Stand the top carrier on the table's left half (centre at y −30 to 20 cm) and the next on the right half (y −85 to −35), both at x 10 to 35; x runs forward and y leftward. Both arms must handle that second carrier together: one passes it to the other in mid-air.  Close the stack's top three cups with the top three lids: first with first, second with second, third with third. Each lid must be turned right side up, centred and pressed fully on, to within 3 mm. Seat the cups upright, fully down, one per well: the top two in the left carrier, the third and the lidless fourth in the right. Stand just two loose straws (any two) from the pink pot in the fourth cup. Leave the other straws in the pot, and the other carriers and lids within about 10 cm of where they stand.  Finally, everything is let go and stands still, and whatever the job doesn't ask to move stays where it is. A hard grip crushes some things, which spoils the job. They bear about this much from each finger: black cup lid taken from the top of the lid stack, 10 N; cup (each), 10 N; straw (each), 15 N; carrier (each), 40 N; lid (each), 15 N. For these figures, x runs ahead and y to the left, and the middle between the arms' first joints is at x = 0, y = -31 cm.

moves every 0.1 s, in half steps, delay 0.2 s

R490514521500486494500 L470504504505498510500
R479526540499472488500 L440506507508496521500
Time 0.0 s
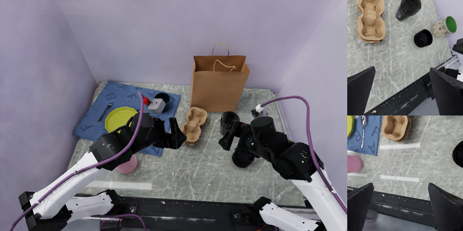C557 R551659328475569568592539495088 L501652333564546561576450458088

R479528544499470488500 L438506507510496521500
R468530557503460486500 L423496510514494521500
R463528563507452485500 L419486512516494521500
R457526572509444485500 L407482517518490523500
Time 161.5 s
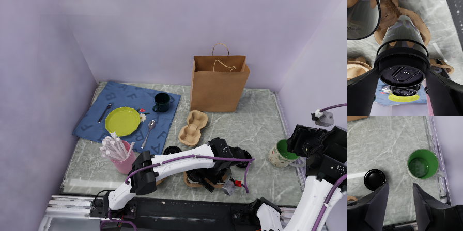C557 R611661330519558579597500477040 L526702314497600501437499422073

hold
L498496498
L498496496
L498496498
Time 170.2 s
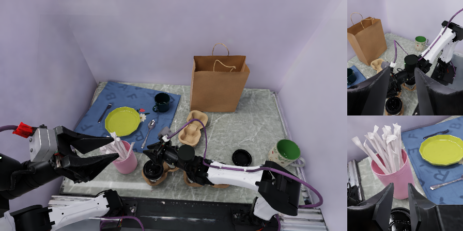C557 R468683332412507548548521585025 L463597296589489544544500410041

R482432499514500519500 L412384459526498446500
R484430501513500517500 L404382457528498446500
R484434501513500517500 L419402464522496452500
R484436499511500515500 L423410468521496456500
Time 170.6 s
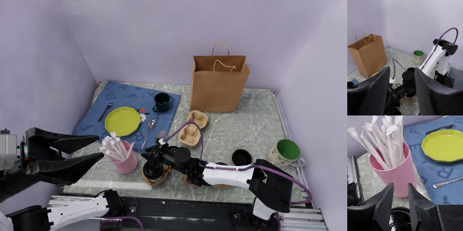C557 R467685332412507547547520586025 L457588293587476542543500410041

R488444499511500513500 L428422472517494461500
R492464497507502509500 L428424472517494461500
R498482498504502504500 L428428472517494463500
R502492500 L432436473515496465500
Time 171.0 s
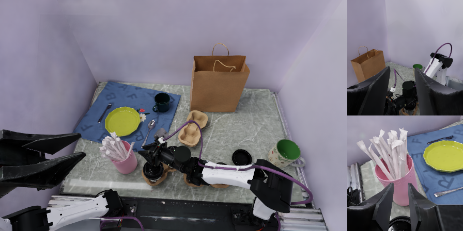C557 R464678332411499546545519587025 L451579290583461539543501410041

R504496504 L434442475514496469500
R504496506 L434446477512494469500
R504496504 L434448477512494471500
R502496502 L438452479510494471500
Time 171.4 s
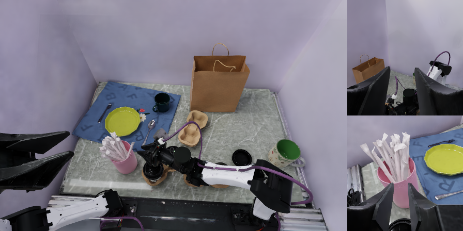C557 R464678331411499546545518587025 L449575288581455538543501410041

R502496502 L438454479510496473500
R502498502 L440456479510494473500
L442460480508494475500
L447464484508494477500
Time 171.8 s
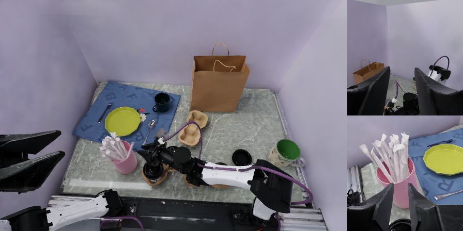C557 R464677332412498547546518587025 L446572287579451537543501410041

L451468486506496479500
L453470486506494479500
L453472488506494479500
R500504498 L455472488506494479500
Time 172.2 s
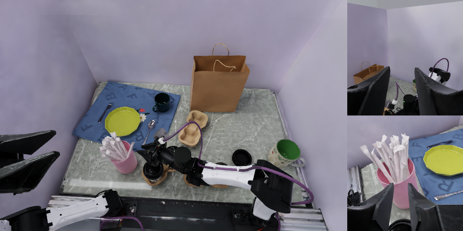C557 R464677332412498547546518587025 L445571286578449536543501410041

R500504498 L459476487505496482500
R500504498 L471484492503498488500
L492494499
L504502504
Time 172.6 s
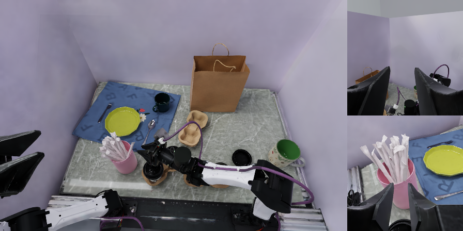C557 R464677332412498547546518587025 L439568284573441536544500410041

L508504503
L508506503
L508506503
L508506503
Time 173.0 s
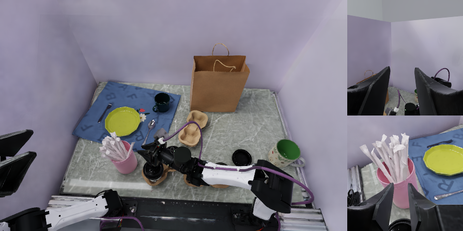C557 R464677331412499547546518587025 L438567284572440536545500411041

L508506503
L508506503
L508506503
L508506503
R481502508 L508506503
R461502517 L506504504
R450504522 L506502502
R446524524 L504500502
R452550524495500490508
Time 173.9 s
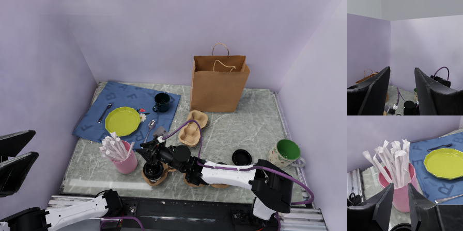C557 R462673333412495547545518587025 L439568284572441536544500410041

R454554522495500490508
R467546517495500490506
R479540510497500492500
R488540505497500492500
